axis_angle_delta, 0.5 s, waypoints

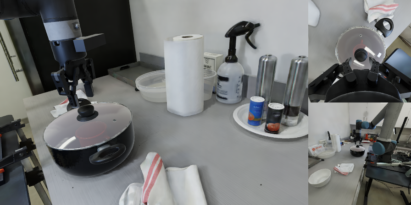R 380 -156 185, -1 0 -100, -80 -60 0, 60. Camera 256 -678 387, 51 74 -43, 79 -60 -10

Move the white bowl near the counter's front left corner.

position: 4.0 12.0 1.0; rotation: 0.98 -0.08 0.16 0.4; gripper: 5.5
